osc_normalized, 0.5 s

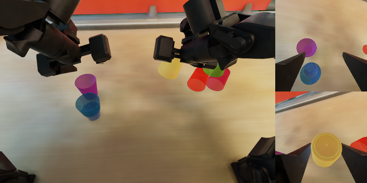R 320 -144 175, 72 17 -67, 0 -97 -25, 57. L 284 130 183, 51 -19 -84, 4 -97 25, 85. Camera -55 -1 465, 63 -3 -77, -5 -100 0

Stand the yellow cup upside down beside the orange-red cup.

[0.028, -0.077, -0.154, -0.128, -0.029, 0.020, -0.19, 0.008, 0.109, -0.155, 0.124, -0.008, -0.037, -1.00]
